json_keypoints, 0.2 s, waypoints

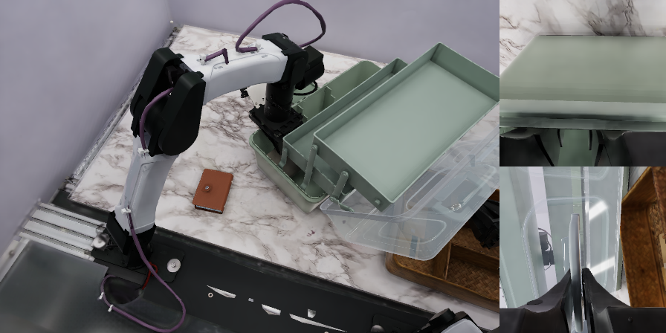R 263 -316 153, 87 46 -17, -12 -15 -98, 7. L 332 67 75, 0 5 -100, 84 -54 -2, 20. Camera -119 0 714, 49 16 -85, 30 -95 -1
{"right": {"points": [158.8, -371.4, 174.2, 264.8, -313.9, 166.8, 261.5, -317.9, 139.9]}, "left": {"points": [332.1, 61.2, 195.0, 349.2, 56.2, 74.6, 315.8, 77.6, 75.5]}}

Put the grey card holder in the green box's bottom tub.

{"right": {"points": [158.4, -370.3, 174.5, 263.9, -313.4, 163.4, 261.6, -316.4, 143.8]}, "left": {"points": [333.1, 59.4, 196.0, 361.7, 47.1, 75.4, 305.8, 82.8, 76.8]}}
